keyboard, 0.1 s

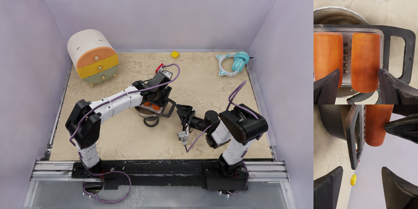R 110 873 438, -88 19 43, -18 -98 7, 54. L 8 838 477, 22 82 53, 91 2 -41, 53. Camera 974, 0 88 47, 100 0 0

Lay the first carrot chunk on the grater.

R> d7 r18 s2 L> a21 r5 s6 x1
